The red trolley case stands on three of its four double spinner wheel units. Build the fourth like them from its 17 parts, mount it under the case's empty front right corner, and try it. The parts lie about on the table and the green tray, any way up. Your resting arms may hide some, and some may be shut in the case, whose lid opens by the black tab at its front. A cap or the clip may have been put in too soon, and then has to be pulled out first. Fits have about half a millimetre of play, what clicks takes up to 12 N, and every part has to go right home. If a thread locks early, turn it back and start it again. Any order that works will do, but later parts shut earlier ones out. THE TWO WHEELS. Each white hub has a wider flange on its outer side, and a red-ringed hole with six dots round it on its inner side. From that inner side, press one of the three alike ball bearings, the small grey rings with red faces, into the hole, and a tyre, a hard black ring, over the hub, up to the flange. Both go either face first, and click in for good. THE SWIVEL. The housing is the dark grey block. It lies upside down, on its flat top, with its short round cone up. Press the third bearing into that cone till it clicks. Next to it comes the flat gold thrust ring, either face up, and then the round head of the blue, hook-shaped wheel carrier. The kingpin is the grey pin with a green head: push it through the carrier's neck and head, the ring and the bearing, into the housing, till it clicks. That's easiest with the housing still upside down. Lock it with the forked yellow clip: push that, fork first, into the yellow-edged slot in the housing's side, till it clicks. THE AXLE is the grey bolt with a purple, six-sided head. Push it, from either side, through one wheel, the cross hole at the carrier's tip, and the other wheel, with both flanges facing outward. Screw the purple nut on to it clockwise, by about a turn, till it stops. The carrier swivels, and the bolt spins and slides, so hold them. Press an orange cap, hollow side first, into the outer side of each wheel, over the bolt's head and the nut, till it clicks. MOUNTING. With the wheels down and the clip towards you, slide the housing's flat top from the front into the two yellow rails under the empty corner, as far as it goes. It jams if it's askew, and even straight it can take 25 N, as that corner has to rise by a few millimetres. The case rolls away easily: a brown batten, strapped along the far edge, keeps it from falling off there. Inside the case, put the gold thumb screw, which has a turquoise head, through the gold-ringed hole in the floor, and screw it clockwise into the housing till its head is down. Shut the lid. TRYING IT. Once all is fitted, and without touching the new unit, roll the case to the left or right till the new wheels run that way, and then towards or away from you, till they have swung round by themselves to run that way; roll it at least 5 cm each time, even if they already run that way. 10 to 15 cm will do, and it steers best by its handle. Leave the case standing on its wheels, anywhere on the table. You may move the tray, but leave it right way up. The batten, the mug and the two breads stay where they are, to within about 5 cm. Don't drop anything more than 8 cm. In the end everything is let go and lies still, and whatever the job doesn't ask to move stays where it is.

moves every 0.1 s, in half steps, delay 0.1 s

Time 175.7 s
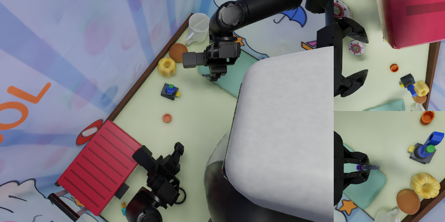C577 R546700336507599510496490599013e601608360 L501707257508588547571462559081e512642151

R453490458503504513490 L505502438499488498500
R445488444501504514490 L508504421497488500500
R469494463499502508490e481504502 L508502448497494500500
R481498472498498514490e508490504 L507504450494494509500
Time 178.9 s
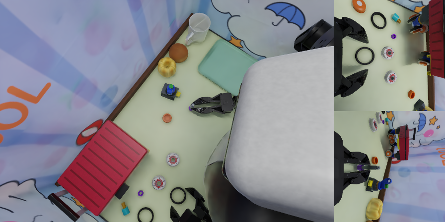C577 R525707303402516493493499600013e620632335 L509710210456581538565500576081e546594127

R498510497
R499510498
R499510498
R497506500
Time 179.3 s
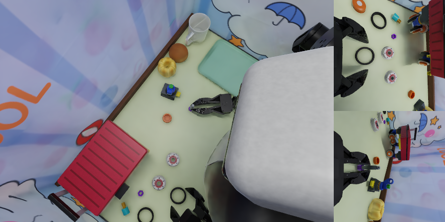C577 R525709303402516493493499600013e619633333 L509710210456581538565500576081e546594127

R496500498
hold
hold
hold
hold
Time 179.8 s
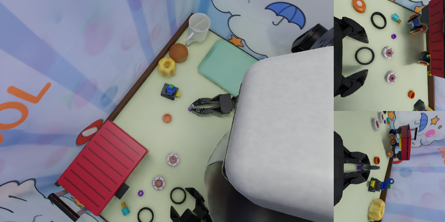C577 R524709303402516493493499600013e619634333 L509710210456581538565500576081e546594127

hold
hold
hold
hold
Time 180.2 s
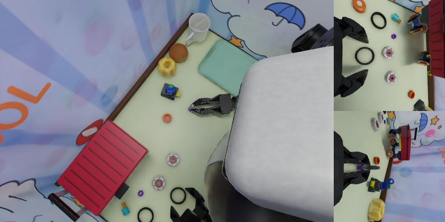C577 R524709302402516493492499600013e619634333 L509710210456581538565500576081e546594127

hold
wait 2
R500502500 L499514498
R500504500 L500524497
R501504502 L502528499
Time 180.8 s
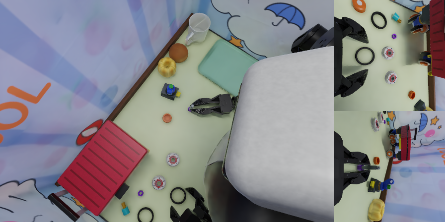C577 R524709302402516493492499600013e619634333 L509713210455581538565500576081e546595128

L500522500
R501502502 L498514501
L500512500
L501512502
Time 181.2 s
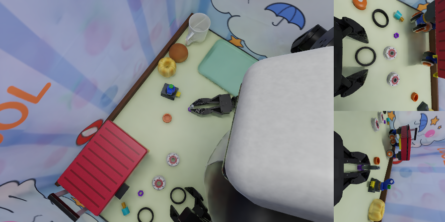C577 R524709302402516493492499600013e619634333 L509716210455581538565500576081e547598129

L500512500
L500512500
L500512500
L501510502
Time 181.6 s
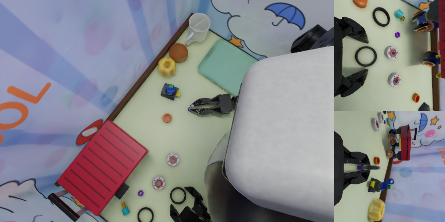C577 R524709302402516493492500600013e619634333 L509718210455581538565500576081e547600129

R500502500499500498514 L500506500500500500470
R500502500499500498511 L500502500500500500471
R502502499500500500509 L500502500500500500476
L500500500500500500486
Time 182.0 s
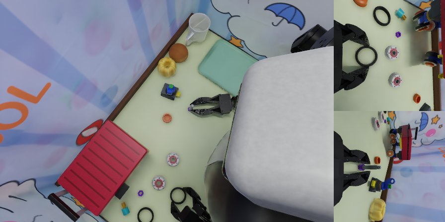C577 R524710303402517493493500600022e619634333 L509719210455581538565500576067e547601129

L500500500500500500486
L500500500500500500486
hold
R500498500500500500517
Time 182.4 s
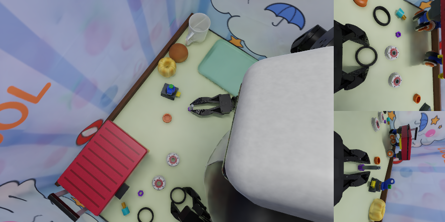C577 R524710303402516493493500600023e619634333 L509719210455581538565500576067e547601129

R500500500500500500516
R500500500500500500513
R500502500500500500505
hold
